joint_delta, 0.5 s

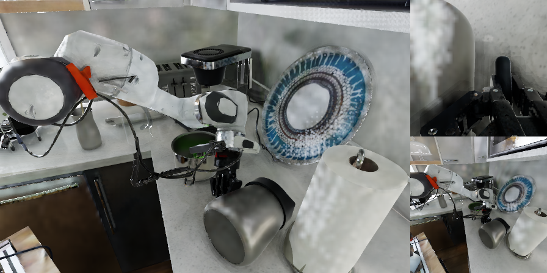R joints -9 38 -11 -84 -24 90 11, 506 -292 21, -62 -32 -72, 21 81 -55, 19. Camera 140 -559 536, 64 56 -52, 65 -76 -2

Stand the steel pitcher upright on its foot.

R501498503508508482504481
